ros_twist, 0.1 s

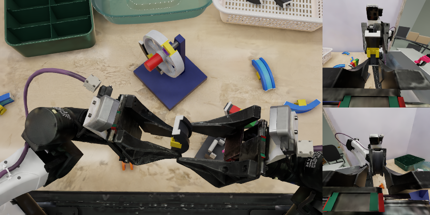R 118 -40 344, 19 93 32, 98 -16 -11, 54. L 126 -19 309, -16 -95 25, -97 20 11, 30. Camera -2 -2 848, 33 1 -94, 1 -100 -1

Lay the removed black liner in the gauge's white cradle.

right_twist: {linear: {x: 0.022, y: -0.131, z: 0.037}, angular: {x: 0.07, y: -0.07, z: -0.31}}
right_gripper: {position: 0.054}
left_twist: {linear: {x: 0.011, y: -0.013, z: -0.083}, angular: {x: 0.42, y: -0.06, z: -0.06}}
left_gripper: {position: 0.016}
